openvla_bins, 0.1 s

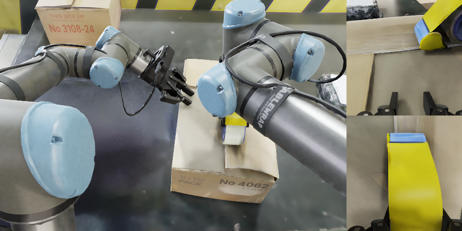R 167 19 735, 13 68 73, 99 0 -17, 56. L 50 -58 886, 78 51 36, -24 77 -59, 36. Camera 855, 3 -59 -80

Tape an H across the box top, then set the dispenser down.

127 132 125 127 128 128 46 128 128 128 128 128 128 105
